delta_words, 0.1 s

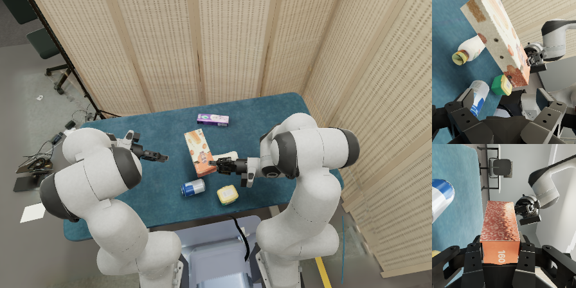R -34 992 538, -100 1 6, -2 -100 -2, 39. L -243 956 553, 91 42 -2, 38 -84 -38, 85. Camera 1176, -1 83 55, 100 2 0

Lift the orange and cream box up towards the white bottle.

R left 39 up 3 away 26 tipnear 1 tipleft 1 close 39 L right 1 down 5 away 11 tipnear 3 ccw 5 tipright 6
